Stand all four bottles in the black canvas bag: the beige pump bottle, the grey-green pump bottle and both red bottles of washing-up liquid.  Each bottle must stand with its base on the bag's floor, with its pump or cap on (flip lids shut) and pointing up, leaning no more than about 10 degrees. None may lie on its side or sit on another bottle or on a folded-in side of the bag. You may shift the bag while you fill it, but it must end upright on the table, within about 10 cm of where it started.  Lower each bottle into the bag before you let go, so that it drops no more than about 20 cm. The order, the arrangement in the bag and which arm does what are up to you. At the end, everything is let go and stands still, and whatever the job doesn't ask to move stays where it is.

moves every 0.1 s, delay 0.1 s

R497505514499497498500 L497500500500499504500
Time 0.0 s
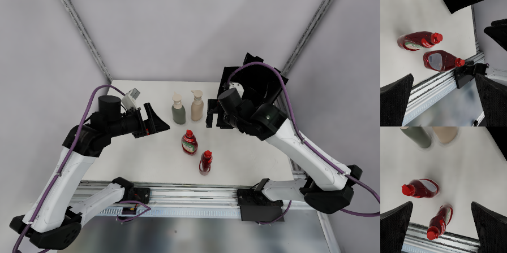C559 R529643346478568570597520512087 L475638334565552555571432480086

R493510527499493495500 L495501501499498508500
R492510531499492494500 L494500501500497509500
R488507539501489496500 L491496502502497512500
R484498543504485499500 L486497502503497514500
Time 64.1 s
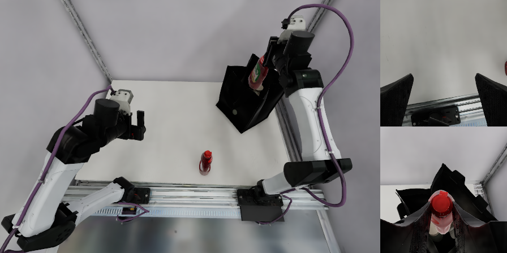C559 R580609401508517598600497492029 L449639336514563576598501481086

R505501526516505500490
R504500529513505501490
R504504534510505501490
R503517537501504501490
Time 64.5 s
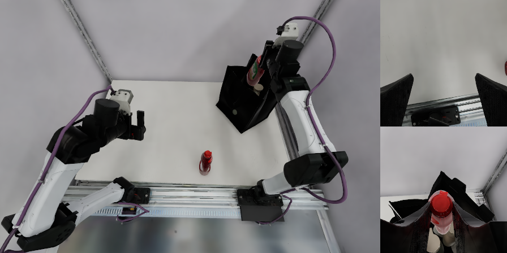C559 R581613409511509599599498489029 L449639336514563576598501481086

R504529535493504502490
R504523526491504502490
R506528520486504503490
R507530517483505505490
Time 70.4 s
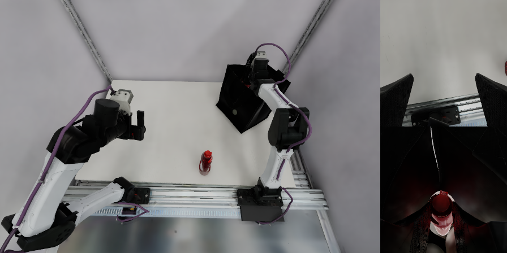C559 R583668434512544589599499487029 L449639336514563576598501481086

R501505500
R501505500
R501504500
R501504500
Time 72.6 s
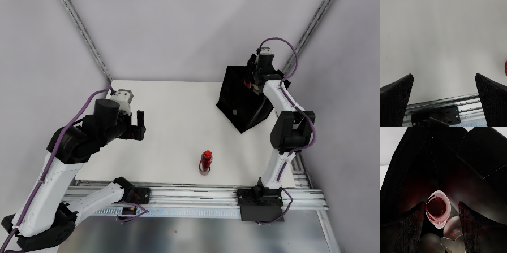C559 R584654427510545589599501488050 L449639336514563576598501481086

R480441455499485499500
R476446446495481498500
R472446437496478498500
R477456449498482498500
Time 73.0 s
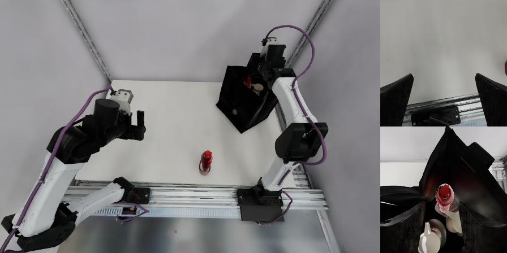C559 R579640415499546589600501500050 L449639336514563576598501481086

R475459446498481498500
R476469450498481498500
R474476449496480498500
R475476447497480498500
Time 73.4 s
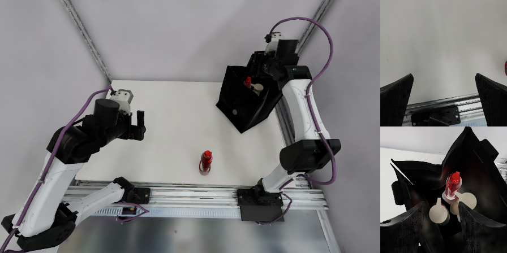C559 R574630402487547587599501515050 L449639336514563576598501481086

R479479457499483499500
R479482456499483499500
R478485455499482499500
R476488450499480498500
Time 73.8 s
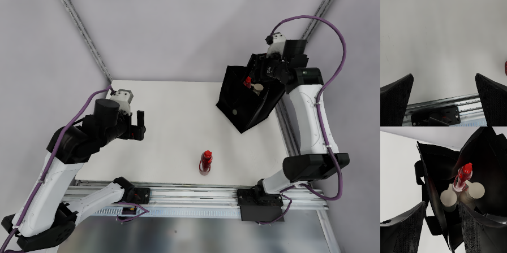C559 R570624391476548584596501527050 L449639336514563576598501481086

R479492457499483498500
R479500455498482498500
R478507454497481498500
R477513450495479498500
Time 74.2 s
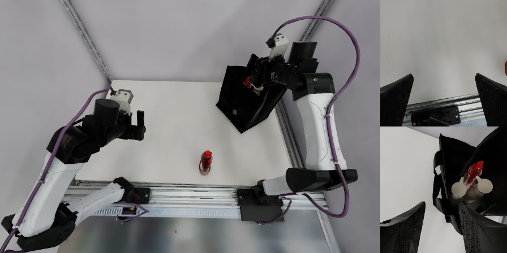C559 R565621379465547581592500540050 L449639336514563576598501481086

R479510458496482498500
R479511457498482499500
R479515456498482499500
R478522451497480499500
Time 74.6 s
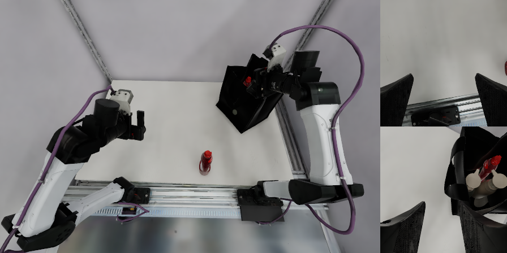C559 R561624368455549574586500552050 L449639336514563576598501481086

R481514461498483499500
R480515461499483499500
R480520461498482499500
R479528456497481499500
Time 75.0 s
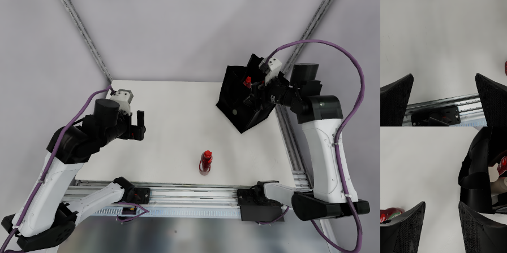C559 R556628357446550568578500562050 L449639336514563576598501481086

R483520463498484499500
R482520463499484499505
R482522462499483499505
R480529458498482499500
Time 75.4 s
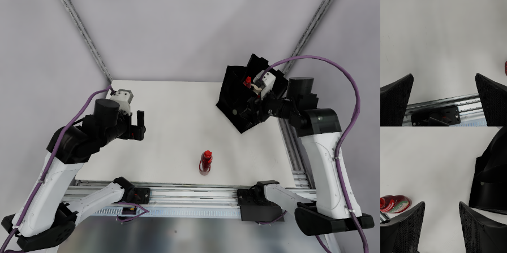C559 R552634347439551560570499571054 L449639336514563576598501481086

R484522466498484500500
R484521465499484500500
R483524465498484500500
R481532459497483499500
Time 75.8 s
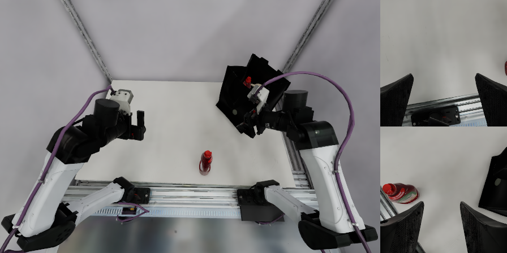C559 R548640337433552553561499579054 L449639336514563576598501481086

R484524466498485500500
R485522467499486500500
R486522469499486500500
R484526466499485500500
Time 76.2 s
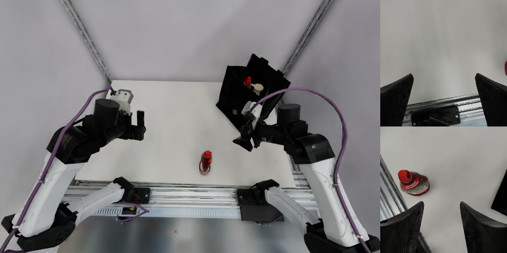C559 R544647326427552544551499586054 L449639336514563576598501481086

R486523471499486500500
R488518477500489500500
R490514482501491500500
R491512486501492500500
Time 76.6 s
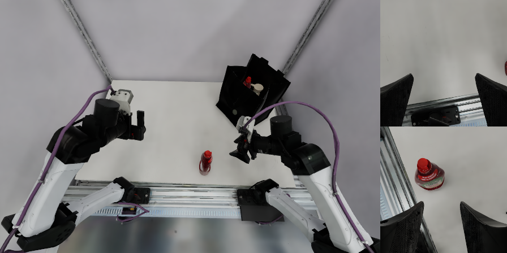C559 R541654318422553534540500592054 L449639336514563576598501481086

R494510489501495500500
R495509493500496500500
R496509493
R496509494499497500500
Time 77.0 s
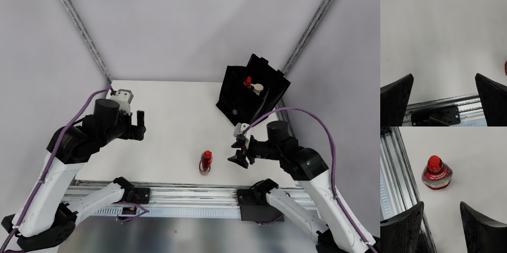C559 R539656315421553531535499594054 L449639336514563576598501481086

R496509493
R497508493
R497506495
R499504498
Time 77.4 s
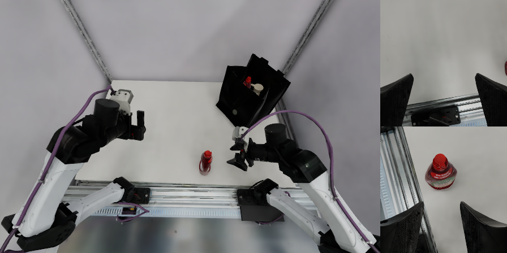C559 R538658312420553529533499594054 L449639336514563576598501481086

R499503500
R499504500
R499504500
R499504500
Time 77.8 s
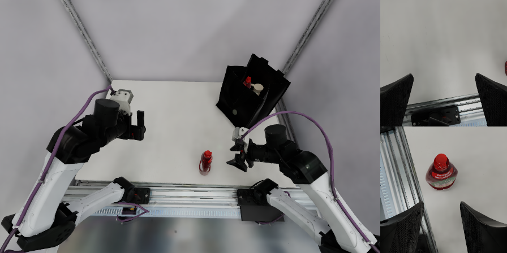C559 R538658313420553529534499594054 L449639336514563576598501481086

R499503500
hold
hold
hold
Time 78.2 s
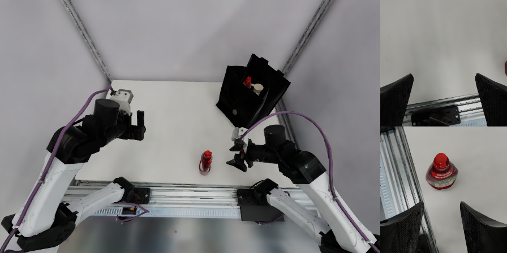C559 R538658313420553529534499594054 L449639336514563576598501481086

R490507504499496498500
R479513508498494496500
R468520512498494494500
R463524516498496493500
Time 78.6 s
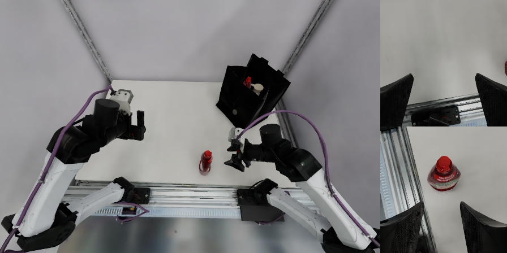C559 R533661313420556522527501596054 L449639336514563576598501481086

R471517515500500495500
R474512517502503497500
R476510516503504498500
R477510514502503498500
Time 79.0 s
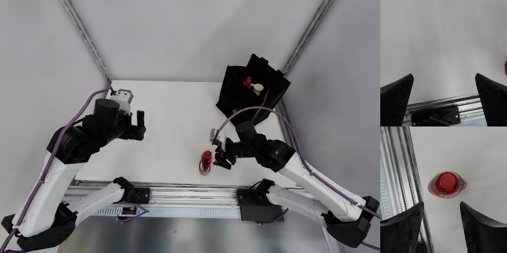C559 R524669316424563518524502597054 L449639336514563576598501481086

R479511513502503498500
R487506511502503499500
R493501508502503500500
R497496505502502502500
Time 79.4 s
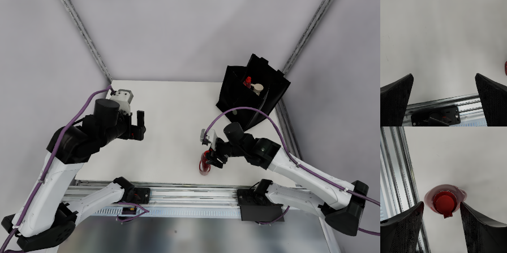C559 R519673318426565519526501597054 L449639336514563576598501481086

R499497504
R499498502
R500498502501500500494
R501498502501500500494
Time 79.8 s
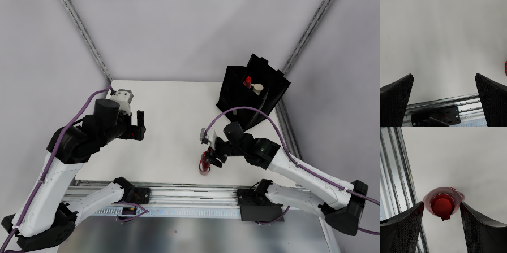C559 R519672319426564520526500596053 L449639336514563576598501481086

R501498501500500500495
R501498501
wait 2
R500499500500500500494
R500499500500500500494
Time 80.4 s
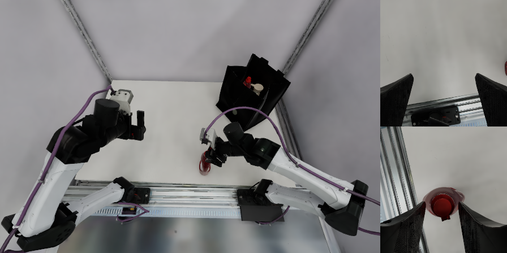C559 R519672319426564520526500596047 L449639336514563576598501481086

hold
hold
hold
hold
R500499500500500500460
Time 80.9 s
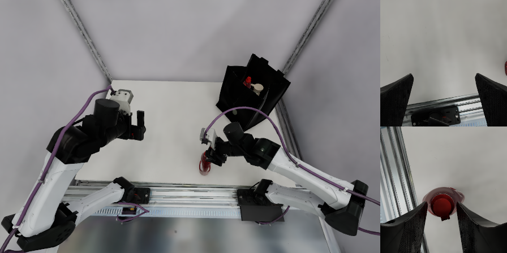C559 R519672319426564520526500596043 L449639336514563576598501481086

R500499500500500500460
R500499499500500500465
R500499499500500500470
R500499499500499500470
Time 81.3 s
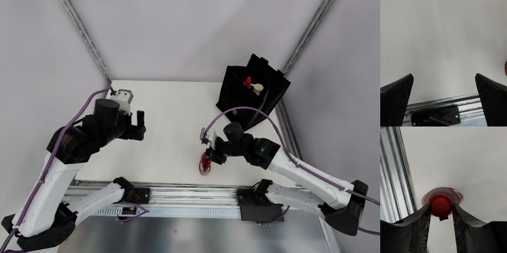C559 R519672319426564521527500596030 L449639336514563576598501481086

R500499499500499500470
R494482502504499505490
R489465506507498510490
R493445510508499511490
R496426514509500512490
R493430514509499513490
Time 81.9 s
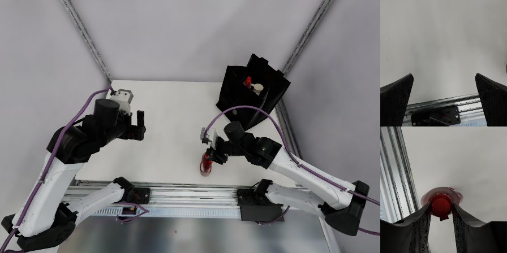C559 R520667319427565521528501596030 L449639336514563576598501481086

R499433522508501511490
R507445526504502506490
R507460521502502503490
R501468514504499504490
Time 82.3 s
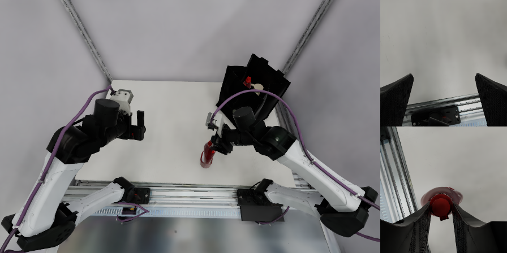C559 R523653326427563526535501594030 L449639336514563576598501481086

R494477503506496506490
R492481500505495506490
R490478502506495507490
R489476505508496509490
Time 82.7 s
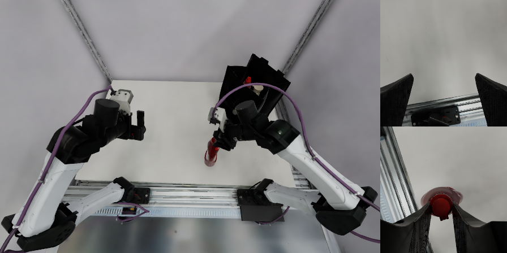C559 R525653326428565525534502594030 L449639336514563576598501481086

R488476506508496509490
R490481506507497508490
R492484506507498506490
R494488506506500505490
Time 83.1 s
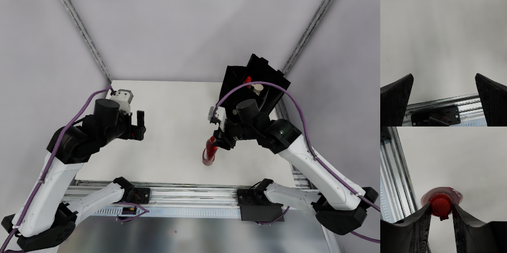C559 R523650326424561524531501595030 L449639336514563576598501481086

R497491505504501503490
R499494503503501502490
R500497501
hold
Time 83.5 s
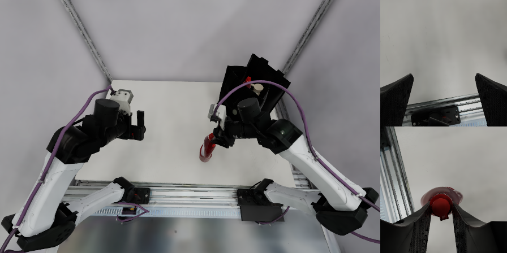C559 R522647327423558526530498595030 L449639336514563576598501481086

hold
R502501501
R502502502
R501502501
R501502501
hold
R502502502
R501502501
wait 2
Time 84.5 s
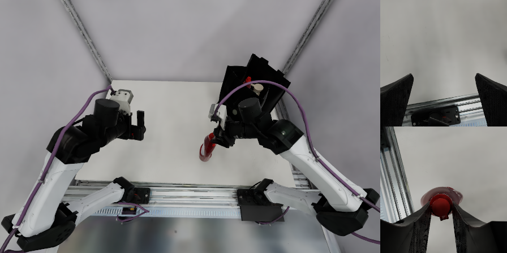C559 R522647327423557527531497595030 L449639336514563576598501481086

hold
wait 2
R503490511499502502490
R505478523500504504490
R507461538501507508490
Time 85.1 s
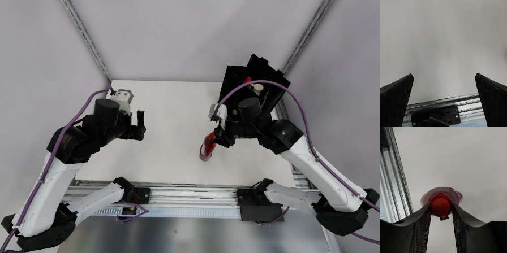C559 R523645329423557529534497594030 L449639336514563576598501481086

R507450546502507511490
R506447546502506512490
R505448544502505512490
R504449542502504512490
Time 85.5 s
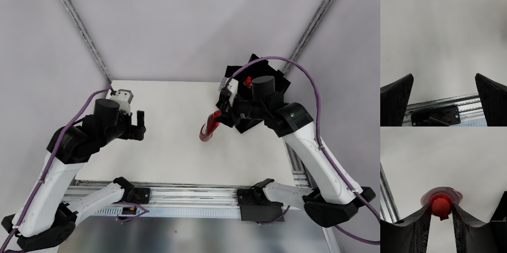C559 R526628347422546543546495588030 L449639336514563576598501481086

R504450542501504512490
R505449543501505512490
R505448543502505512490
R508448543502506512490
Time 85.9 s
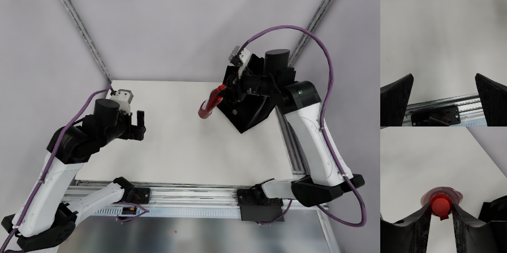C559 R529611363423535553555495584030 L449639336514563576598501481086

R510449543503507512490
R519452541502509512490
R527455539502511513490
R534467530500512511490
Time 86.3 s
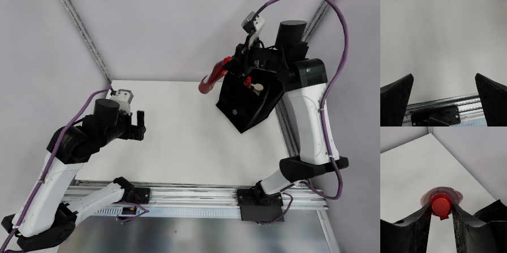C559 R534595379426522563564495577030 L449639336514563576598501481086

R538477522500512509490
R539484516500511507490
R527491510499507505490
R529492510500508504490
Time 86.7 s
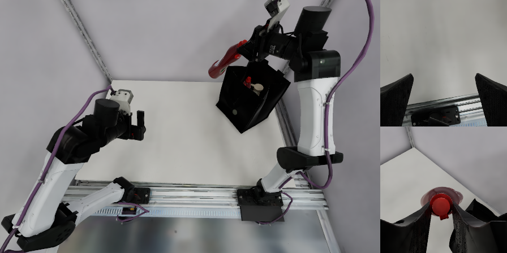C559 R547588385435517574575498566030 L449639336514563576598501481086

R532495510500508503490
R540496511500510503490
R534496510501509503490
R536497510501509502490
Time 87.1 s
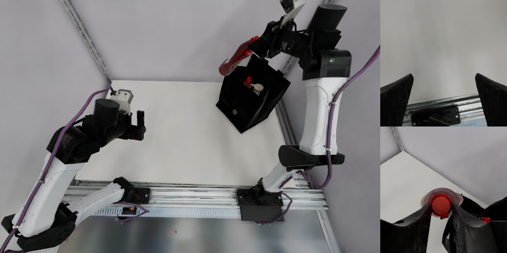C559 R558588388443516580581500558030 L449639336514563576598501481086

R535498510501508502490
R542499512501510502490
R535499512501508501490
R534506514501506501490
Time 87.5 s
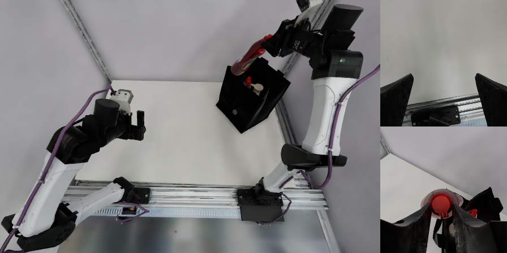C559 R570587390451516586587500549030 L449639336514563576598501481086

R531513515500504500490
R536518517500504500490
R529515514
R520520513502498499490
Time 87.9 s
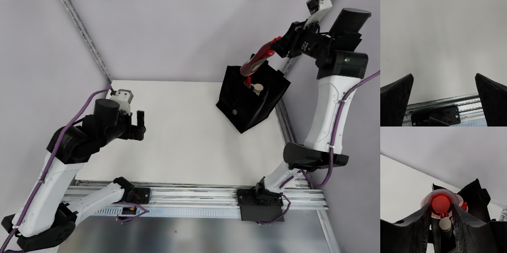C559 R580594394457519588590504543029 L449639336514563576598501481086

R511524512503492498490
R508529512503489497490
R496524513505489498490
R482515517509489498490
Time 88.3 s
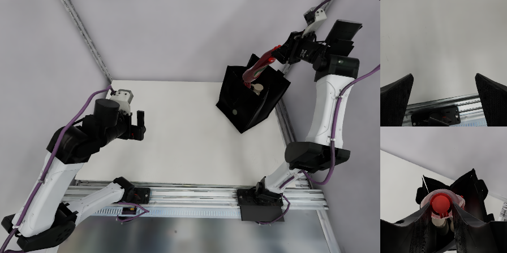C559 R584605399454523586589506546029 L449639336514563576598501481086

R470511520511488499490
R468513519511486500490
R468516517510485500490
R475518515508485500490
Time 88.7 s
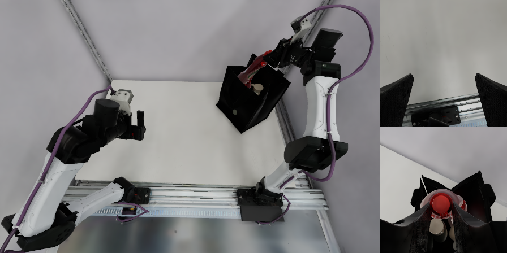C559 R578614405446520582584504554029 L449639336514563576598501481086

R482526514504485498490
R486534514500483495490
R489536512498484494490
R485540513495485492490
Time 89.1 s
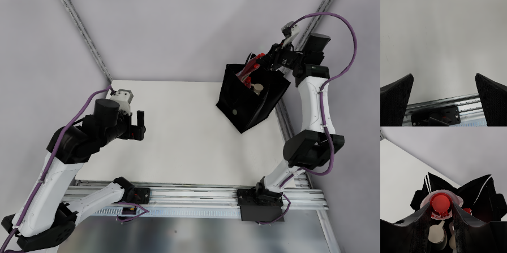C559 R575622410438521576578503563029 L449639336514563576598501481086

R480538512493485491490
R479523506495487493490
R477525504495489493490
R477533502494491493490
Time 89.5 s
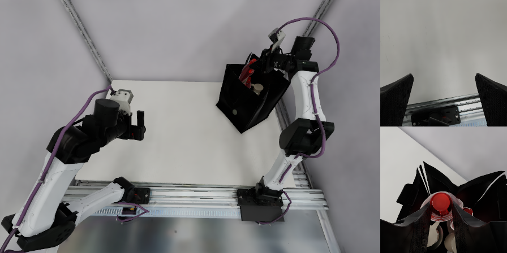C559 R571632415434530569572502569029 L449639336514563576598501481086

R481530501495493494490
R484537503494495494490
R488542503495497494490
R490546505494498494490
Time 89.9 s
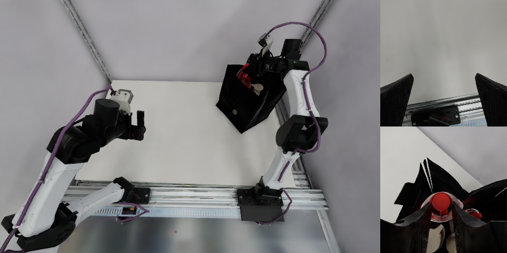C559 R566640416432536564569501572029 L449639336514563576598501481086

R490552507493498494490
R488551509492498493490
R487548508492497493490
R489539505493497494490
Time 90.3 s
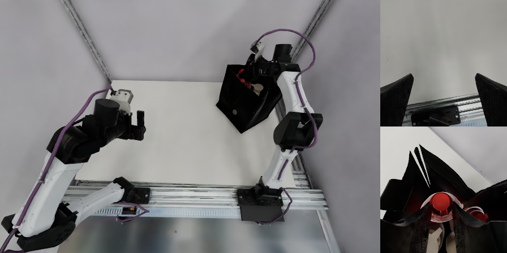C559 R564652419435544562570502572029 L449639336514563576598501481086

R492532503495497495490
R493524501496497496490
R494519501497497497490
R495517500497498497490
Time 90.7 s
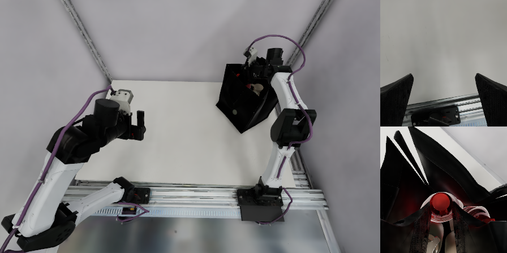C559 R563659421437549560570502572029 L449639336514563576598501481086

R495519500498498498490
R496520500498498498490
R497520500498498498490
R498522500498498498490
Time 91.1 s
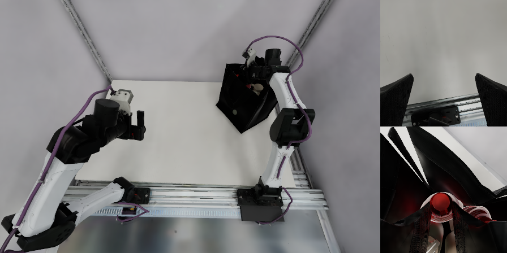C559 R563661421438550560570501571029 L449639336514563576598501481086

R498524500498498498490
R498523500498497498490
R497521500498497498490
R497519499499497498490
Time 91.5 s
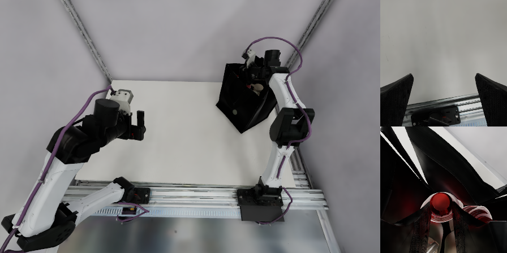C559 R563663422438550560570502571029 L449639336514563576598501481086

R497517499499497499490
R497515498
R497514498
R497512498
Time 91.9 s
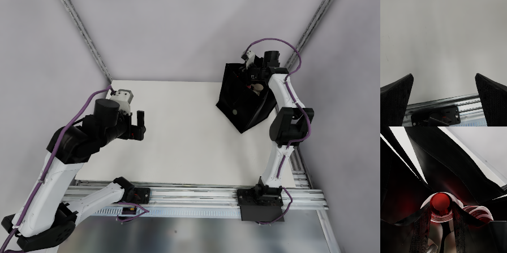C559 R563664422438551560570501572029 L449639336514563576598501481086

R498510498
R498506499
R499504499
R499502499
